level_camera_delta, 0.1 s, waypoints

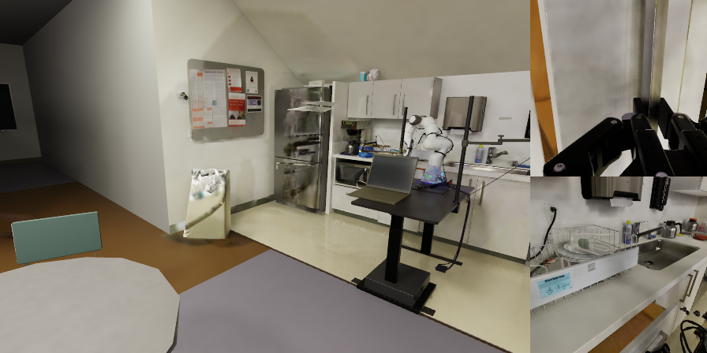R 1476 705 3142, 58 55 60, -39 83 -39, 18. Camera 587, 0 23 97, 100 0 0

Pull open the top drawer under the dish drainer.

R454500453499499501483
